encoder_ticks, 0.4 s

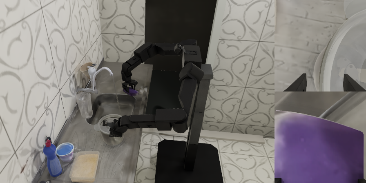R joints -74 22 96 -69 22 74 -30, 451 -120 59, -26 19 -95, 61 79 -1, 59. L joints 35 -71 -45 81 97 6 -40, 479 491 154, 60 -20 -77, 10 -94 32, 36. Camera 161 1562 1226, 11 -82 -56, -99 -14 0
1211,2294,3137,1266,2301,2888,1708,59,2442,1238,1532,2965,3148,2113,1588,36

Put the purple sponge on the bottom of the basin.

1271,2245,2976,1411,2020,2951,2077,52,2442,1238,1532,2967,3148,2113,1588,38
